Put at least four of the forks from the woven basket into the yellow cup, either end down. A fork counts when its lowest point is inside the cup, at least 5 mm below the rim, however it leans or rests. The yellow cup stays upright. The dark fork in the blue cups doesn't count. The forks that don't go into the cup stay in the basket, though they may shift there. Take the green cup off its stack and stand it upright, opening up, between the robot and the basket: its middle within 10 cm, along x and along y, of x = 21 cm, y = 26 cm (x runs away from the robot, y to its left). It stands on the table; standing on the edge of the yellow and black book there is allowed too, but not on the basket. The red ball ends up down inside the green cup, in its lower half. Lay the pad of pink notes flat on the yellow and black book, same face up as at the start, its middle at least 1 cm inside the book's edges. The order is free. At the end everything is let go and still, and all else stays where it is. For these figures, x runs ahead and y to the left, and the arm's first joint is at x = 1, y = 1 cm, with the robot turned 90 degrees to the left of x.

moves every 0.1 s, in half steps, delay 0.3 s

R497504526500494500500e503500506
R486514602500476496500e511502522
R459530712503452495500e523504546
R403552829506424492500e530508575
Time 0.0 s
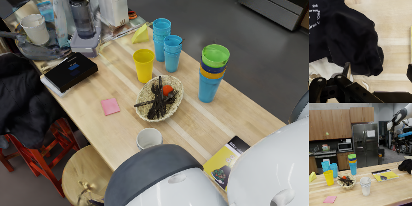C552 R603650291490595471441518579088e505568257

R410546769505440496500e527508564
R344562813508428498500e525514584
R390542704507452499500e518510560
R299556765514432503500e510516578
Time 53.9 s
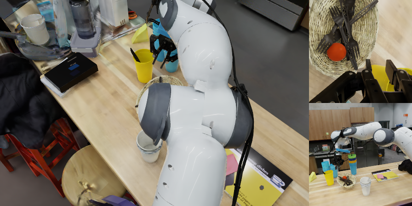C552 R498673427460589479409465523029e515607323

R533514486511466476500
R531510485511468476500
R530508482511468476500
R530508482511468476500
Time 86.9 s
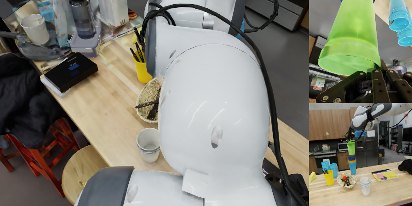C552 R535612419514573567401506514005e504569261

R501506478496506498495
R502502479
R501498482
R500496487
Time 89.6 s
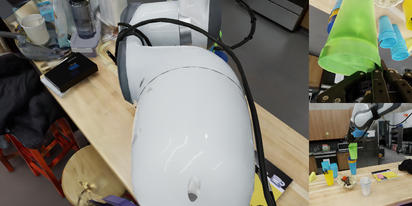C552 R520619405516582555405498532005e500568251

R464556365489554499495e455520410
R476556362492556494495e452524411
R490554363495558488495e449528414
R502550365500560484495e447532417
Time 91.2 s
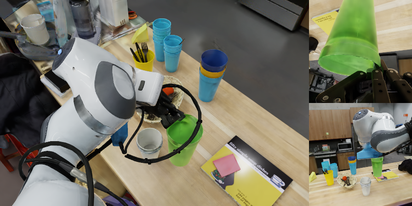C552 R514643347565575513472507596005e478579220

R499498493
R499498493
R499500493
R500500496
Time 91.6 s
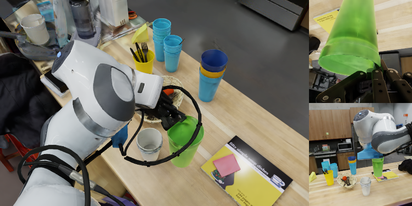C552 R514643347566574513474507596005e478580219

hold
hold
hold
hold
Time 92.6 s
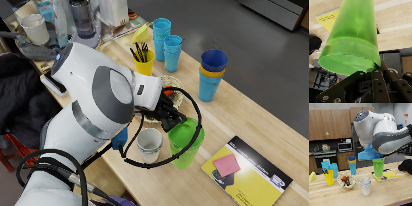C552 R514644345567574512474508596005e477581218

R496584512
R496588512
R495586513
R495578513
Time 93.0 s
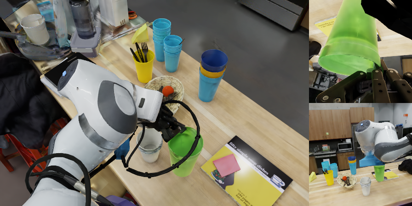C552 R515655344567574511474509596005e477580219

R497570514
R497556514
R494546515
R494530515
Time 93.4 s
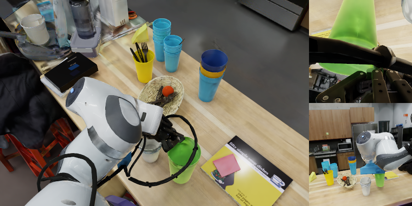C552 R515665344566574511474509596005e476579223

R492518514
R494510515505498503525
R494506515505498503525
R495506513504498500524
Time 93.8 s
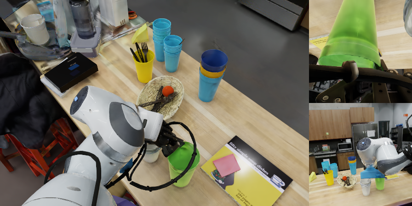C552 R515672344566574511474509596005e476577226

R495506513504498500514
R495506509504500502505
R496508507
R498506504
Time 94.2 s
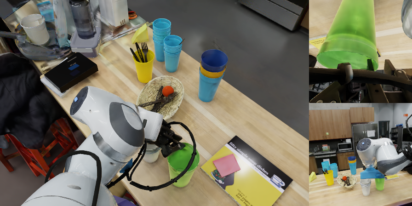C552 R515672345566574511474509596025e476577227

hold
hold
hold
hold
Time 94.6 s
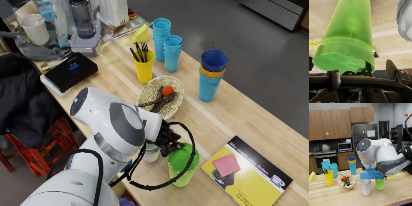C552 R514673346566574513474507596030e476576228

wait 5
R497466501
R497436501
R497430523501506507500
R493436544501514514500
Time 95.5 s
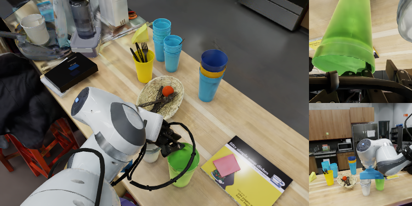C552 R514673346566574513474507596030e476576228

R488468564501520523500
R485498578500526530500
R487520579497528530500
R483534586498530533530
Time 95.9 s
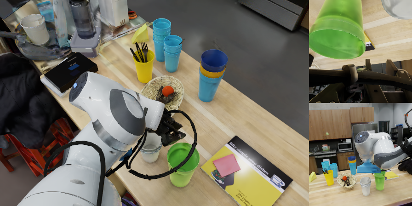C552 R515665350565574514476502597030e477576227

R479540591500532534530
R475540589501530532527
R471540591503530533518
R468540594503530533509
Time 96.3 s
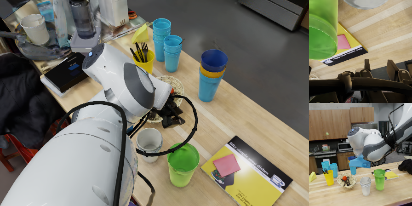C552 R515664362556582510488496599038e480572242

R467538591503528533500
R468538594504528534500
R469538597503530536500
R468538594504530534500
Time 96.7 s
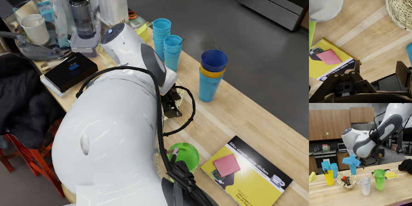C552 R514668375546588506502492600060e488569259

R469538597504530534500
R466540597504528534500
R467538596504528534500
R466536597505528537500
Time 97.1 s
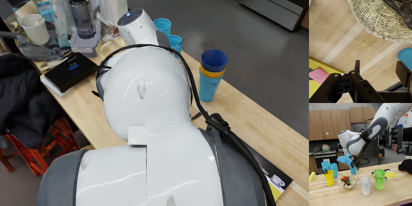C552 R513673389535594504516489598060e496570273

R468532594504528534500
R471528584504524531500
R473524572504522527500
R472518560503518524500
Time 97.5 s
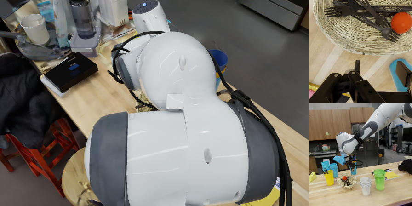C552 R512678402523597504530489595060e504574286

R472514548502516522500
R472508539501514519500
R474506531502512517500
R474504527500510516500
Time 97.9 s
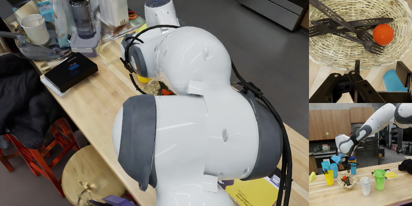C552 R511682412514599505540490591060e510579295

R474504523501508514500
R474502523501508514500
R474502523501508514500
R475502516501508512500
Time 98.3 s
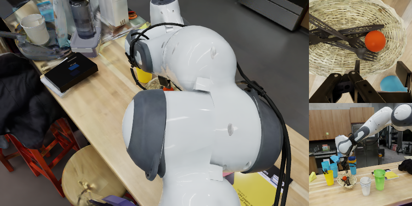C552 R511683417509599506544491589060e513582299

R476500512499506511500
R476500507500506509500
R476498503498504508500
R477496501498504508500
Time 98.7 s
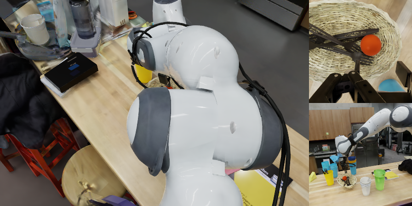C552 R511684419507600507546491588060e514583300

R478496499498504508500
R482496499499502506500
R490498497
R497498496
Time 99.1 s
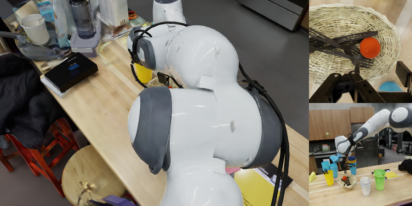C552 R509684420505600507548492588060e514584301

R500498496
R502498496
R502498496
hold
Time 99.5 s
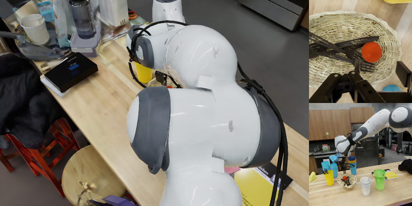C552 R507684420503600507549493587060e514584301

hold
hold
R501522498497502501500
R503544499495506502500
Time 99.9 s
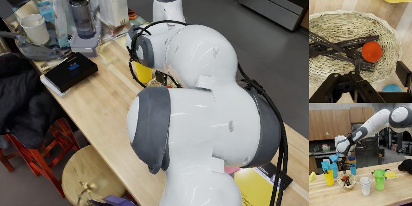C552 R508684420503600506549493587060e514584302

R504556502495508502500
R502562505496508503500
R500556509499506502500
R500548513
R500542516
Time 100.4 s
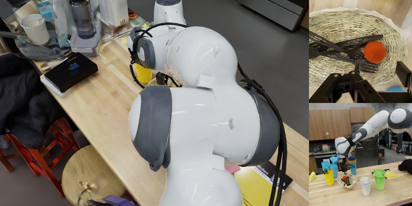C552 R508688419502600503550496587060e514585303

R503542515504504497500
R503542515504504497500
R503544515505504496500
R505532516506504497500
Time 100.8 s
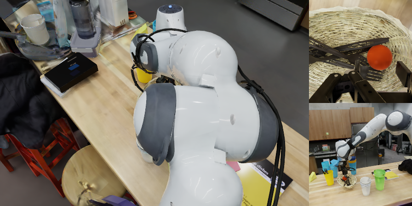C552 R508695418500600501551499586060e515587306

R505522516507502495500
R506512514506502494500
R505506512506502494500
R505506512506502494460
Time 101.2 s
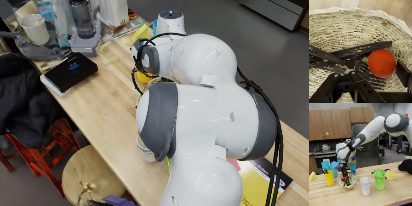C552 R508700419499600500552500585060e516589308

R505506512506502494460
R504506509505502496460
R502506505504500497460
R502506501501500498460
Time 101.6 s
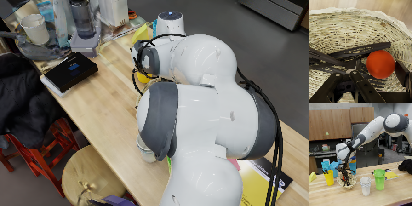C552 R508701420500600501552499585052e516590308

R501506498500500500460
R499506497499500502460
R499506497
R499506497
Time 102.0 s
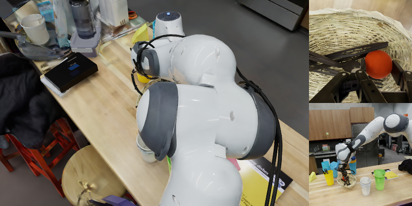C552 R508701421502600503552496585044e516590308

R499506497
R499506497
R499506497
R499506497
R499506497
R499506497
R499476497
R499446497
R499418488
R501390478
R499386447
R500394420
R499410400
R501424385496496500490
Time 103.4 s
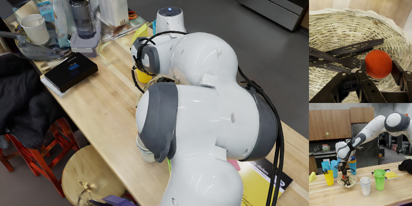C552 R509695421502600504554496584044e516588306

R502432378496496500490
R501434376
R499446400
R498446402
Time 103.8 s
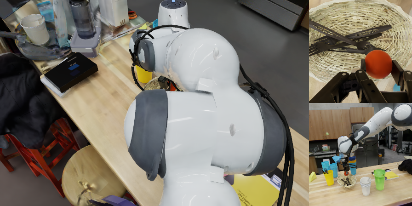C552 R510685412501600503554497584044e512580296

R497444399
R499442393
R499448413
R499446409
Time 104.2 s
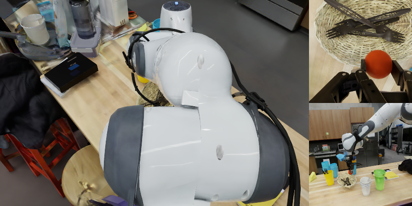C552 R511681401501600502554498584044e507575286

R499444404
R500442394
R500448411
R497448408500496500490
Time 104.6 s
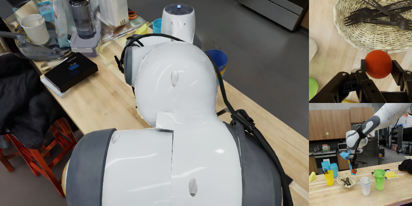C552 R512676389501600502554498584044e499571275

R494448401
R491446393498494504490
R490452413499494502490
R486454411501494503490
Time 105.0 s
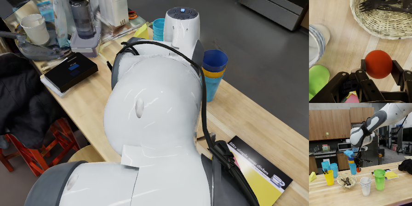C552 R514672378502600502555498584044e492569264

R485456406501494503490
R486456395501494503490
R484460416503494504490
R484462412503494504490
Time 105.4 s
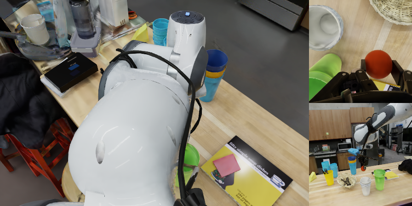C552 R515668366502600500555499584044e486569254

R482466411503494504490
R483468409502492505490
R481470417502492505490
R478474439504492505490
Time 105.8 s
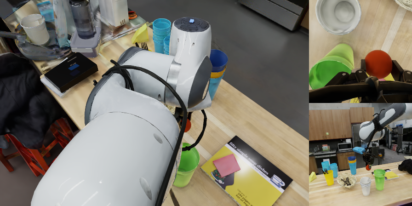C552 R516665356502600500555499583044e481571245

R477478449504494505490
R477480454503494506490
R476482455502494505490
R478482461502492505490
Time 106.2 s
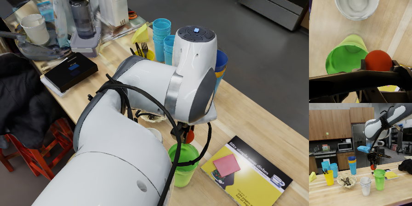C552 R517663346502600499555500584044e476574235

R476482464502492505490
R477482467503492506490
R477482467503492506490
R478480470503494506490
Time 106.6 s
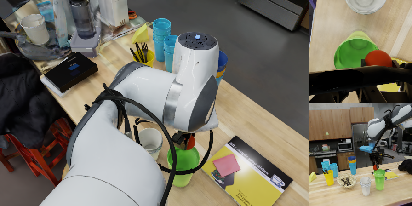C552 R518663340503600499555499583044e474576230

R476482473502494505490
R475482480502492505490
R476482485502492505490
R477482488503492506490
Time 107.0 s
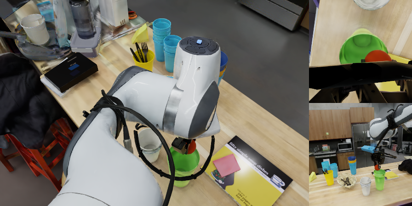C552 R518663337503600499555499583044e472578227

R476484489503492506490
R476484489502492505490
R480486491502494505490
R487488495
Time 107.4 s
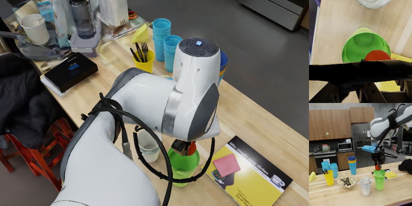C552 R518663336502600499555499584044e472579226

R494494499
hold
hold
hold
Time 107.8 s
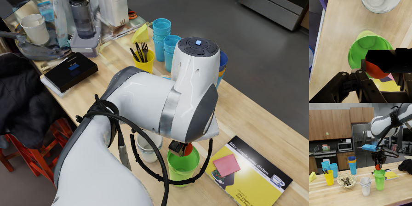C552 R515661335500600500552500585044e471580224

hold
hold
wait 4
R501498503
R503496504
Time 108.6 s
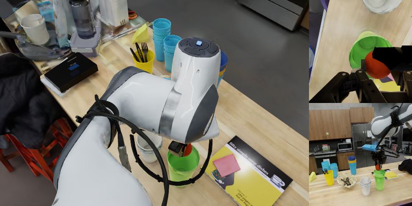C552 R515661335500600500552500585044e471580223

R503496504
R505514496
R507532488
R507550488
R506562489
R502566492
R500566496
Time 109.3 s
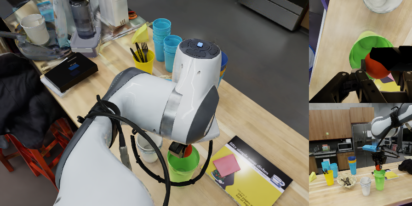C552 R515663334499600499552501585044e471580224

R496566498
R496564498
R496548500
R496530498
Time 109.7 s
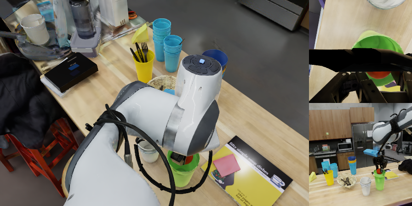C552 R516671333499600500553501585044e472579225

R496516500502498496514
R496508500502498496509
R496508500502498496509
R494508499
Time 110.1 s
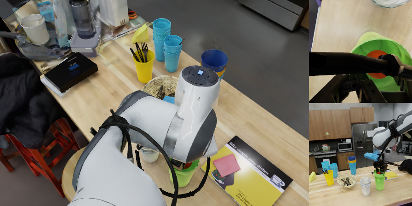C552 R516677333499600499553501585044e473578226

R496484498
R497458496
R499432497
R498414495
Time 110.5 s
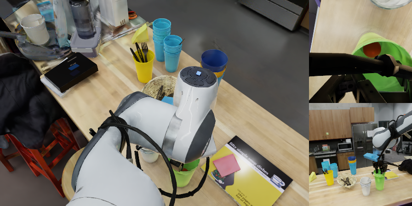C552 R516677333499600499553501585053e473578226

R501396494
R505386491
R510380490
R516378488
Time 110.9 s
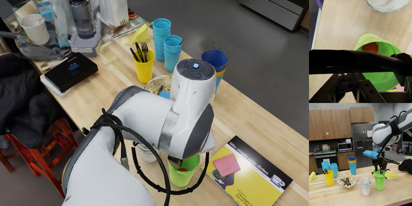C552 R514670334500600501552499585053e472580224

R519384485495502497535
R521392486493502496535
R522424485493504496532
R522454485493504496523
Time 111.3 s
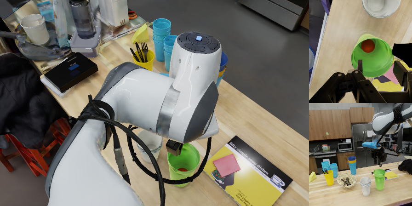C552 R513654335499600503551498586054e470582221

R522478485492504498514
R522488485492504498505
R522490485492504498500
R524490485493504496500
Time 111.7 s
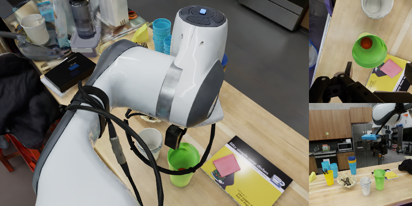C552 R513644335499600504551498586086e470582220

R519490490493504496500
R512492495
R504496500
hold
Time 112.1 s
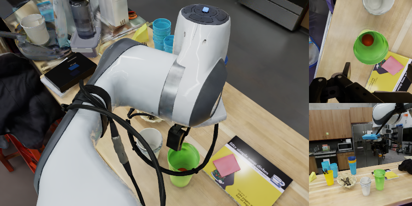C552 R514644333499600502552499586088e470582221

hold
hold
hold
hold
